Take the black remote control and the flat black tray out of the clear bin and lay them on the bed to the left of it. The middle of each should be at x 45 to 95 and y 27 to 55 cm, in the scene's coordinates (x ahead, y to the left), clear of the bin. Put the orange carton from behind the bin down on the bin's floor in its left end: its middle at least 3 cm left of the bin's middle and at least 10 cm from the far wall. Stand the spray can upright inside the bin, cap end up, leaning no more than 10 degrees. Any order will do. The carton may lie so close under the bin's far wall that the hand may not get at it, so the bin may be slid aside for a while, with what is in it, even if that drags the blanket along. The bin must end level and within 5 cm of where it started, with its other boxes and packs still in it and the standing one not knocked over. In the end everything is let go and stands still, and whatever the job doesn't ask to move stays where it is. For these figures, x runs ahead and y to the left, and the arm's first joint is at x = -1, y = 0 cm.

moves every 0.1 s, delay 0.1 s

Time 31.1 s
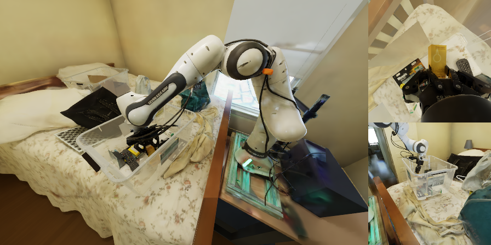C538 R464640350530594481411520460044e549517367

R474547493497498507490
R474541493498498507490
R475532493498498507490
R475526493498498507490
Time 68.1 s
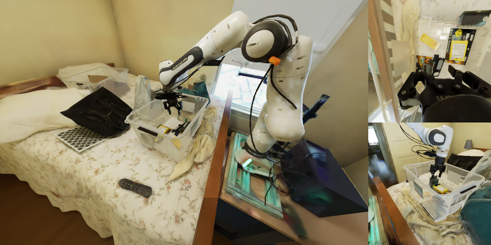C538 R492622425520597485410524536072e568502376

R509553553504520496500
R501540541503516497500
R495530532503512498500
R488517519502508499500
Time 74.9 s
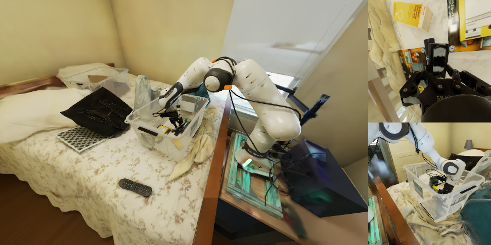C538 R499667440538589475426545550060e546535392

R507491498
R514482495
R513464492502500503490
R508447489505500507490
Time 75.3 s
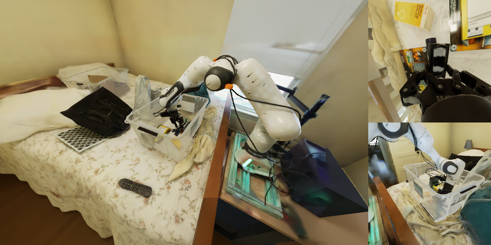C538 R500665440537589475426545550060e548532391

R500428485508500512490
R496415480510499515490
R489411470509499514490
R485412462508499511490
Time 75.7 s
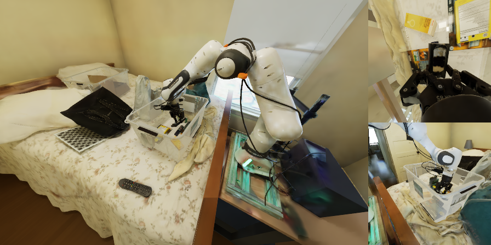C538 R498646437526595482422532553060e556517384

R477421455506499508490
R470430452505499506490
R465437451505499504490
R464440451504499502490
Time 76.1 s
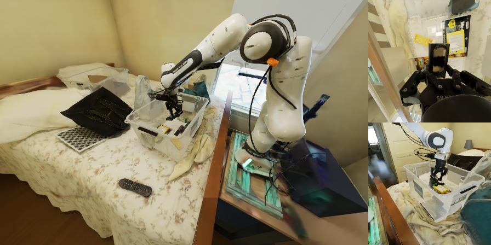C538 R489622424515598488418520554060e568501374

R462443450503499501490
R459443450503500501490
R453447449503500501490
R449452448504500501490
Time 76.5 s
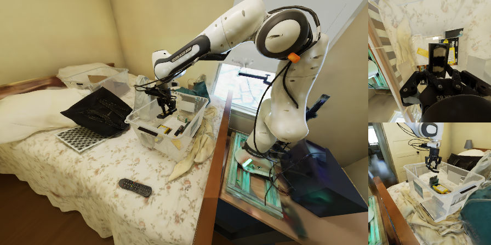C538 R478606407510599490417514554060e573497367

R444463445504500501490
R441472443504500501490
R439484442504500500490
R436493443504499500490
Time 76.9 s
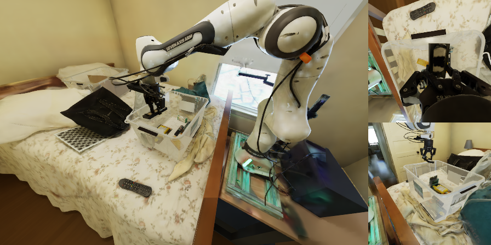C538 R463594387505600493416508554060e572497362

R433501443504500500490
R430505443504500500490
R429507443504500500490
R428509443505500500490
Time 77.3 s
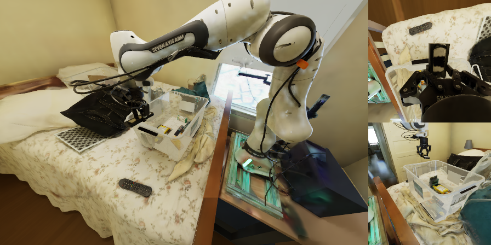C538 R447592366501600495415503553060e564502357

R430523447505500501490
R431537452505500502490
R441560467505500502490
R448576481505500503490
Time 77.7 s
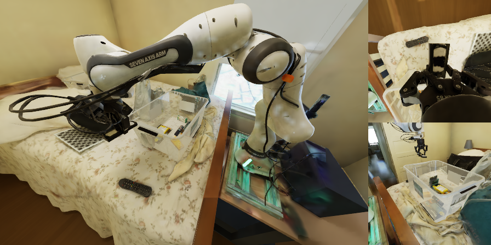C538 R431597348498600499415499552060e552513351

R457589496505500504490
R464594505504500504490
R470592510504500504490
R473589510504501505490
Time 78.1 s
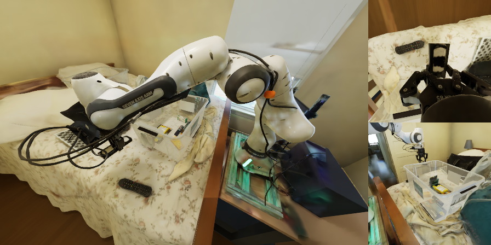C538 R423618343495600502414495551060e543525348

R475582509504500505490
R477577508504500504490
R478569507503500504490
R478562506503500504490
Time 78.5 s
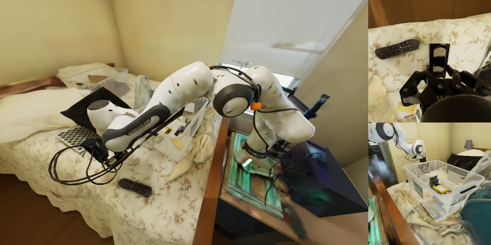C538 R419646345491599505414490551060e537538347

R479554506503500504490
R480548506503501503490
R482539505502501503490
R483533505502501502490
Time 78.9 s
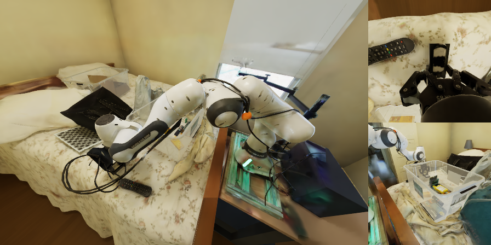C538 R417661346489599506415487550060e534548347

R485526505
R487523505
R488520504
R489519504
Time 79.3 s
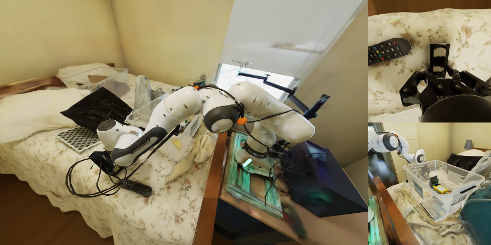C538 R415667346488599507415486550060e532553347

R490516504
R491513504
R491510504501500501527
R491509504501500501527
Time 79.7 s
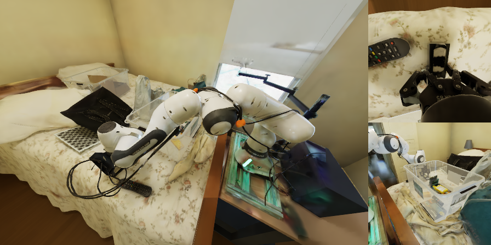C538 R415669346488599507415486550060e532556347

R492508504501500501527
R492509505501500501519
R493508504501501501511
R492504503
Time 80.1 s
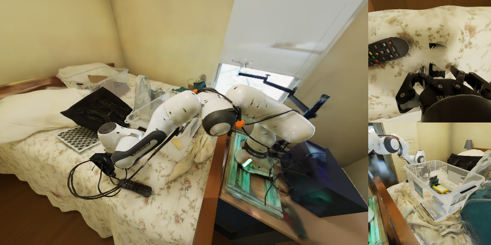C538 R415670347488599508415486550085e532557347

R492499501
R494497500
R497497500
R500497500
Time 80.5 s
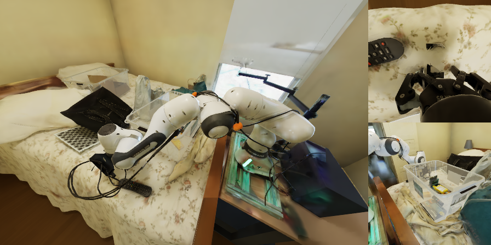C538 R412672347486599508415484551086e531560347

R501498499
R502498499
R503498499
R503498499
R503498499
R503498499
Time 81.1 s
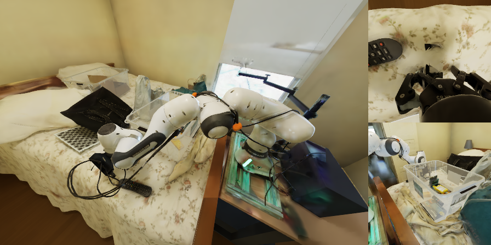C538 R412671347486599508415484551086e531561347

R502498499
R502498499
R501498500
R501498500
R501498500
R501498500
R501498500
hold
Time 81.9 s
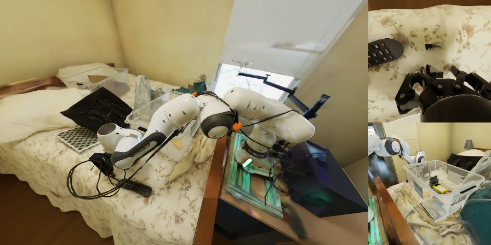C538 R412671347487599508415484551086e531560347

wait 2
R502501500
R502501500
R503488500
R504475499
R506451498
R509431497
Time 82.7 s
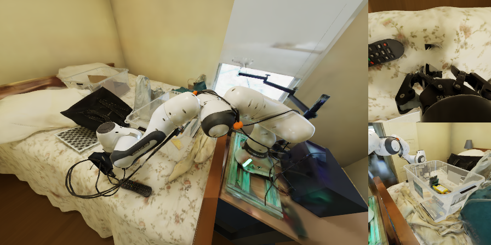C538 R412668347486599508415484551086e532557347

R514417496501499498500
R519410496501498497500
R524409497503497494500
R527412499504497492500
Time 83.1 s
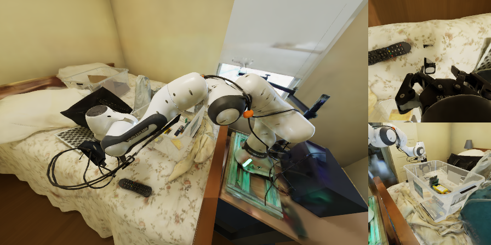C538 R413644346487599508415485551086e535543347

R528415501505496491500
R526417502505495492500
R528421508505495491500
R530423514506494491500
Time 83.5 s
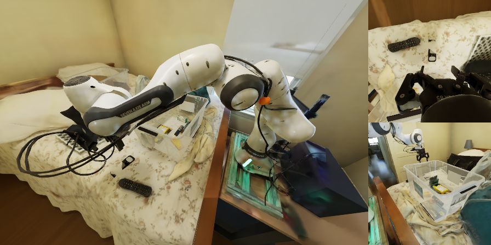C538 R421617346496599511413491549086e542528346

R536434528506494491500
R541444540506494491500
R547465552505494491495
R553482560505494490495
